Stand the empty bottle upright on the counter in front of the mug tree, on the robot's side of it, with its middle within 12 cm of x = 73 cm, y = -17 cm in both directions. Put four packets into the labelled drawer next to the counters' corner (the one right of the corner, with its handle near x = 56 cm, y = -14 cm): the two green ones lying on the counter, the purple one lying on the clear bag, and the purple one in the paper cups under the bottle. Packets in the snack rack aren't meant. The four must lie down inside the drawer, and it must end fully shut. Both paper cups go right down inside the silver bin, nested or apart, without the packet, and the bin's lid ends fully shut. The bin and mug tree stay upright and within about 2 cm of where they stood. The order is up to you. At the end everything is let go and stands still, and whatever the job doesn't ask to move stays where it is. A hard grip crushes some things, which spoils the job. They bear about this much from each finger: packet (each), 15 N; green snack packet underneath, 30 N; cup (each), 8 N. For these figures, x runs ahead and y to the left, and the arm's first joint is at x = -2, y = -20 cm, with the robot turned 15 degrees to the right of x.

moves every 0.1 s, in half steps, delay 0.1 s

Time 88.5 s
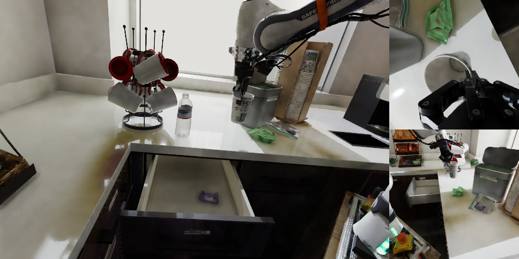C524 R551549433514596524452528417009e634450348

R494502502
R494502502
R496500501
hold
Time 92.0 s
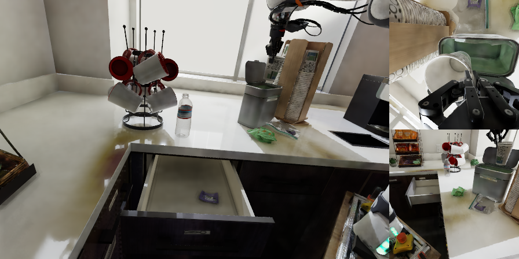C524 R601509503517596522428527436009e626462375

R496500498
hold
hold
hold
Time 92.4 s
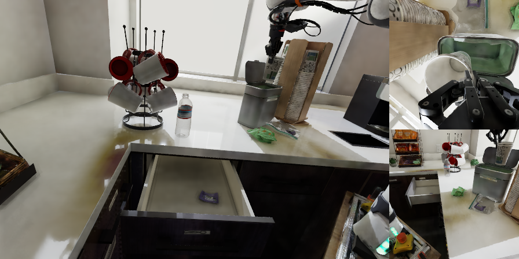C524 R600509503517596522429527435009e626462375

hold
R501520497
R499542496
R501568494502502499500
R499588496
R501602494
R502606492504504499500
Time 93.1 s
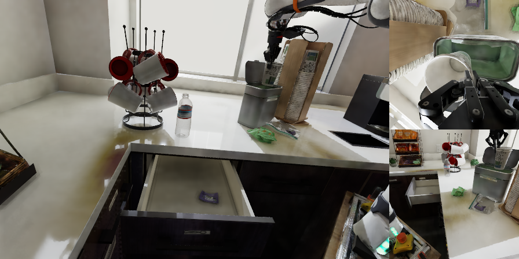C524 R600519503517597520429526434009e626462375

R500612490504504499500
R500616490506504498500
R500620490507504500500
R502624492506504498500
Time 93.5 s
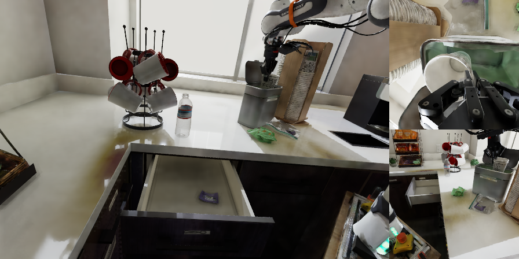C524 R600536503516597520429525435009e625462375

R502616492506504498500
R501608494506504498500
R499586496509504499500
R499568496507502500500
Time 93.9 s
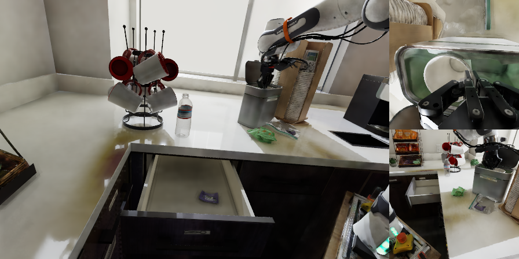C524 R600553502517597519428525435009e624464377

R499556496507502500500
R498548494507502500500
R499532496507504500500
R499520496507504500500
